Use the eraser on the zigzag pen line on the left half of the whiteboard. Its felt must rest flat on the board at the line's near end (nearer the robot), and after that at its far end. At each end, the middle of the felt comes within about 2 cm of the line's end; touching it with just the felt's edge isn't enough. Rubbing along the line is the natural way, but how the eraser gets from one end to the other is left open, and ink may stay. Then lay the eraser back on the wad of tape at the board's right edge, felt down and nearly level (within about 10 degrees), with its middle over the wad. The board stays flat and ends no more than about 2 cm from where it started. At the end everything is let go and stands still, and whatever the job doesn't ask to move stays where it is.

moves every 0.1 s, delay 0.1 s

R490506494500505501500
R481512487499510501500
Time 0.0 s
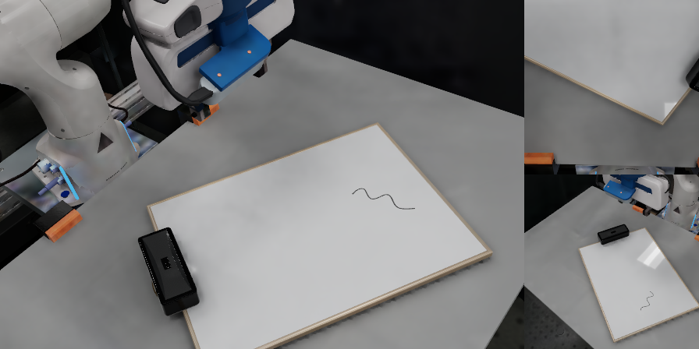C545 R480603385501600502433502426080e388526457

R470519480499513501500
R464523475498513501500
R460525474497513501500
R470517481496509501500
R471518483496509502500
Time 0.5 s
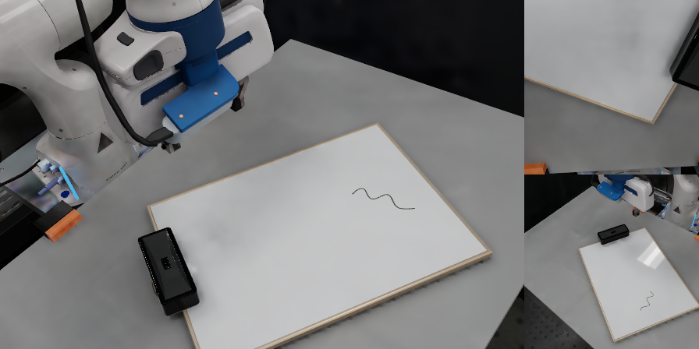C545 R470611378500600503423502436080e388526457

R470519482496510502500
R465523479496511502500
R472518483496509501500
R472522483496509502500
R473526483496509502500
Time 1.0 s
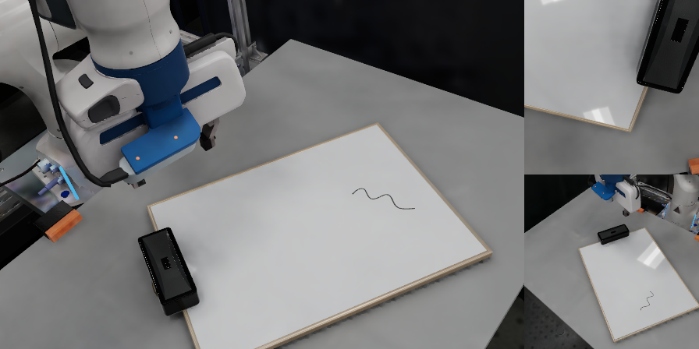C545 R460618373500600502417501444080e388526458

R472529481497510502500
R476525484497509502500
R481524486498508502500
R487522489497507503500
R489521491497506503500
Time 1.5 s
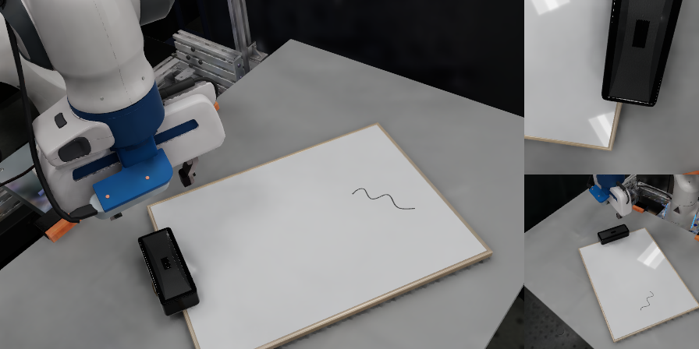C545 R453627369499600501412500452080e390525456

R491520492497506502500
R491517493498505502500
R491514493498504502500
R491511493498504502500
R492510493497504502500
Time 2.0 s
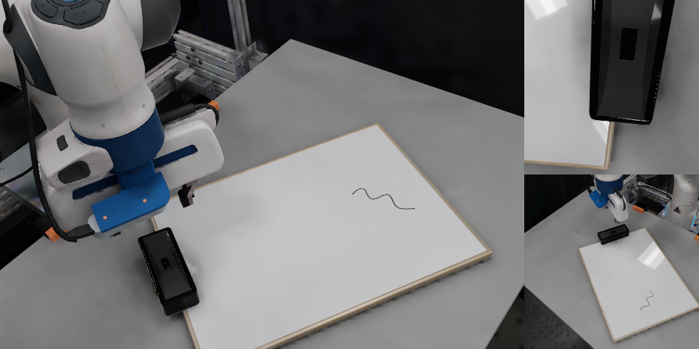C545 R452633367498600501410499456080e393524453

R492510494497504502500
R492510494497503502500
R493507495498503502500
R494504495498502502500
R495502495498502501500
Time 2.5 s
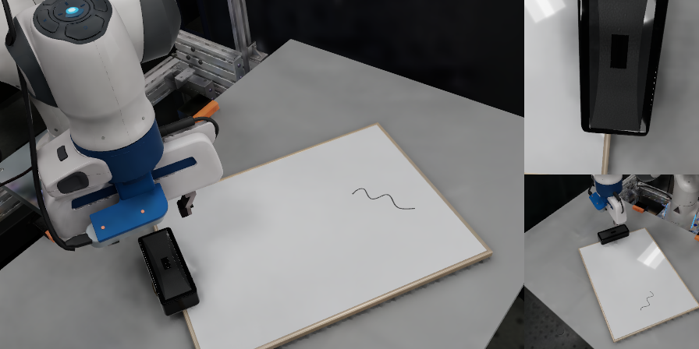C545 R451636367497600501409498459080e395524451

R495501495497501501500
R495501495497501501500
R495501496498501501500
R495501497
R497501498
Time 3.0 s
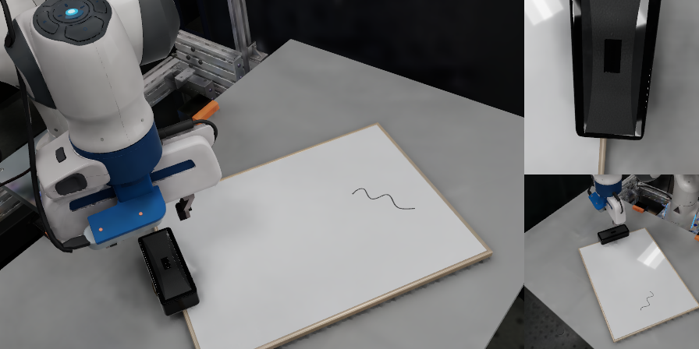C545 R450637366497600499409497460080e395524451

hold
hold
hold
hold
R502515502
R503529504
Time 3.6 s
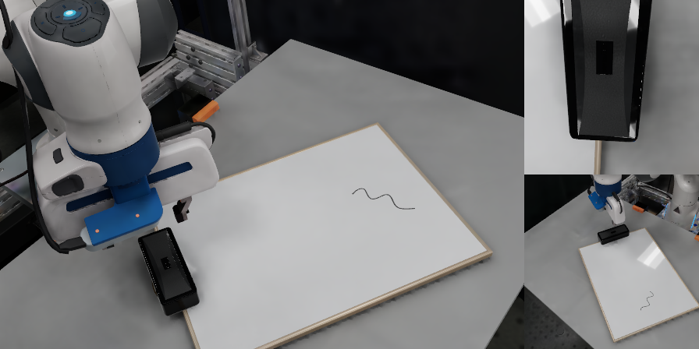C545 R449637365497600498408496460080e396524449

R504540506
R504536505
R504533503
R505527502
R505523501
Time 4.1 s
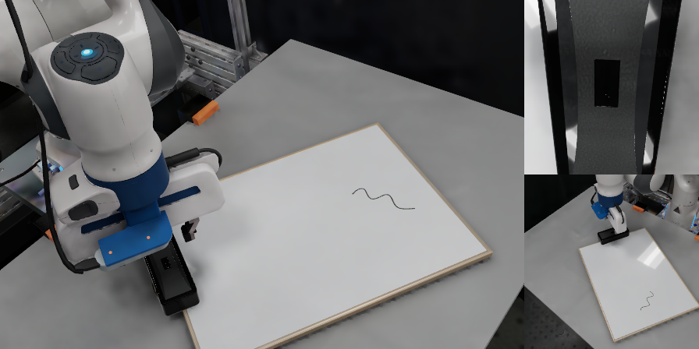C545 R449649367497600498408496460080e401524443

R504520502
R504516502
R504513502
R504511502
R504510503
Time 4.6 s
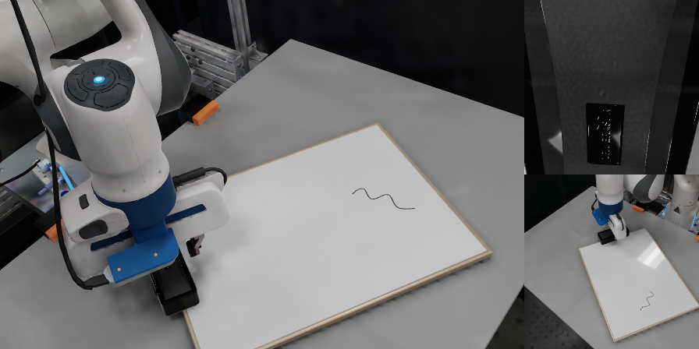C545 R449656366496600498409496460080e406524437

R504510503
R504510503
R504507503
R504504503
R505501503
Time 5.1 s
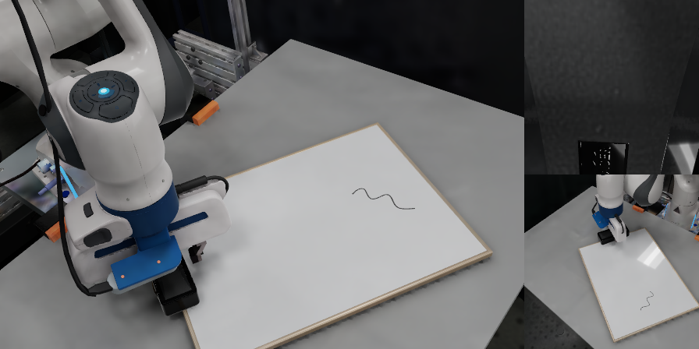C545 R449659366496600498409496460080e408525434

R505500502
R505499502
R503499502
R502499501
hold
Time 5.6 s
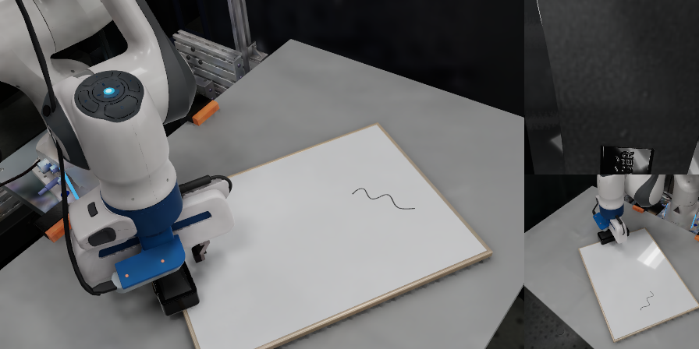C545 R451660367496600498409496459080e409525434

hold
hold
R500499500500500500460
R500499500500500500460
R500499500500500500470
R500499500500500500488
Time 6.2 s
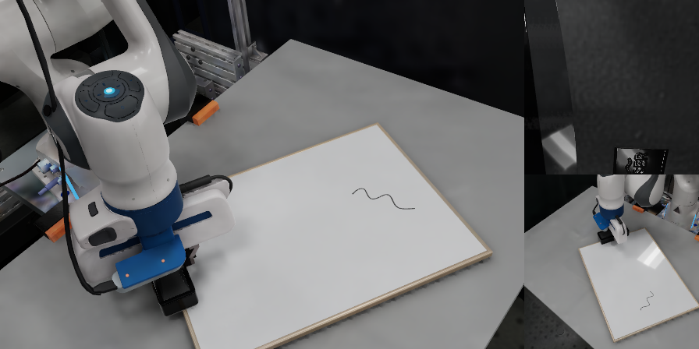C545 R451660367496600498409496460049e408525434

R500499500500500500488
R500499500500500500488
R502488500
R503477501
R515471507
R526467514
R534467519
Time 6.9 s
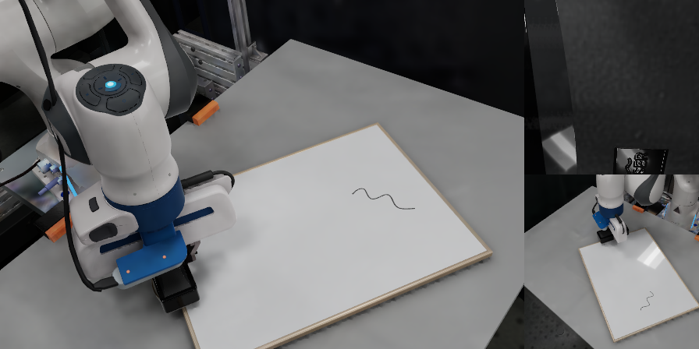C545 R453655368496600498409496460049e407525437

R540474523500499499490
R542481523
R541486522
R542490522
R543492521
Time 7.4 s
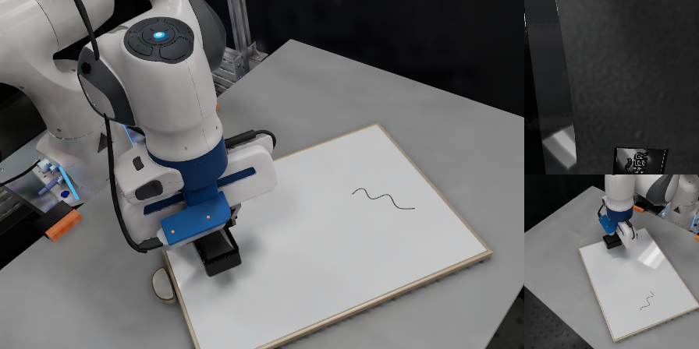C545 R469649376498600498409497459049e406524441

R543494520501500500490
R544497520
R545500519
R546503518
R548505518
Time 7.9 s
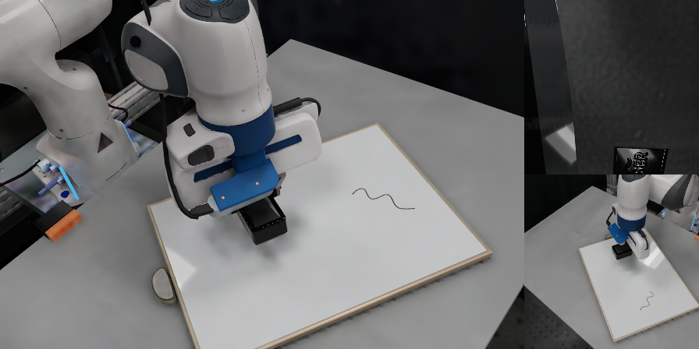C545 R484646385500600497409499459049e410524442

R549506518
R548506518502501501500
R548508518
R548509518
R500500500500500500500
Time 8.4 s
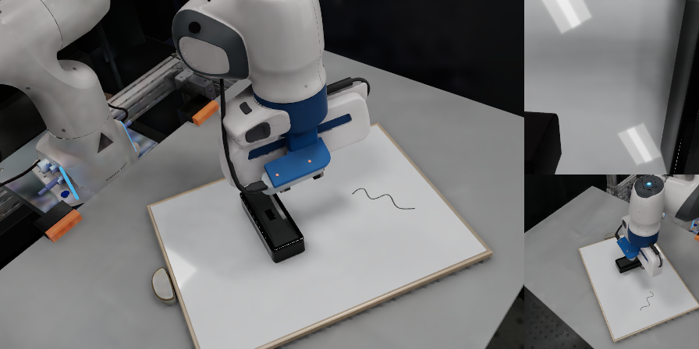C545 R500647393501600498409500459037e416525439

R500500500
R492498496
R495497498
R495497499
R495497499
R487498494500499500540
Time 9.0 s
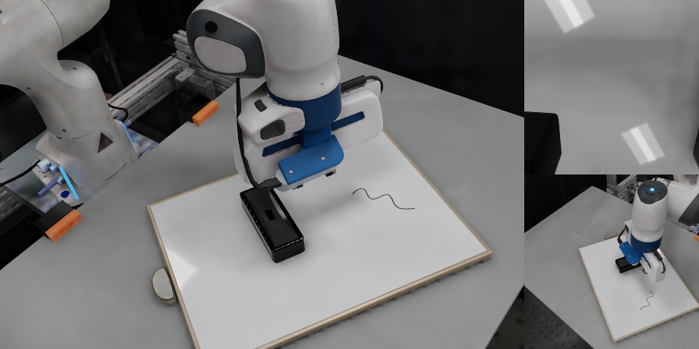C545 R502648393501600498408500460037e418526438

R478498490500499500540
R466499484500498500529
R456499480501498500510
R456499480
R463498484
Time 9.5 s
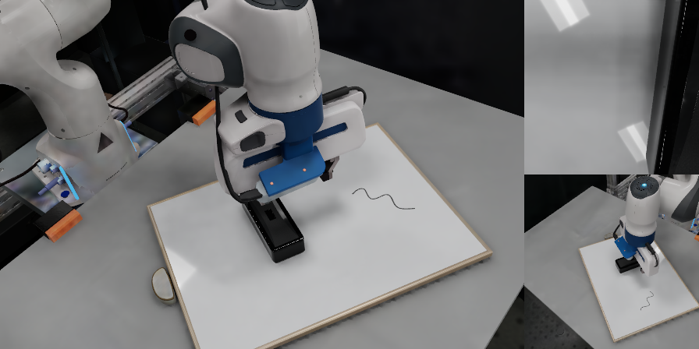C545 R492648388500600499408499460079e415525439

R471498489
R482503495
R489508498
R493515500
R495519499
